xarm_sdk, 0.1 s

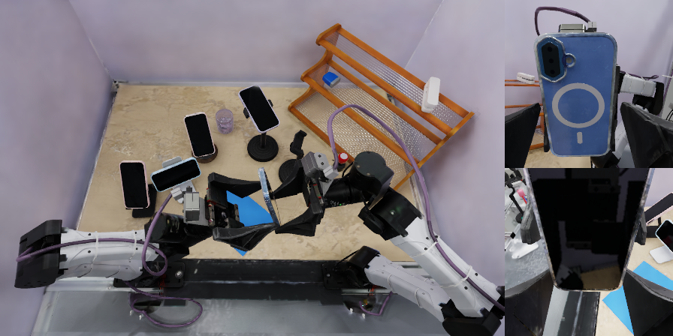R 77 -44 342, -17 98 -5, 98 16 -16, 76. L 76 -20 387, 20 -77 60, -98 -14 14, 89. Camera -152 11 957, 48 -1 -88, 0 -100 1
right.set_servo_cartesian([76.8, -43.8, 342.2, -108.2, -80.4, 27.4])
right.set_gripper_position(720)
left.set_servo_cartesian([75.7, -19.8, 386.7, 13.4, -51.8, 87.4])
left.set_gripper_position(850)

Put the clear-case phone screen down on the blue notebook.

right.set_servo_cartesian([76.1, -44.0, 342.1, -108.4, -80.5, 27.2])
right.set_gripper_position(596)
left.set_servo_cartesian([77.0, -18.4, 388.6, 13.4, -51.4, 87.9])
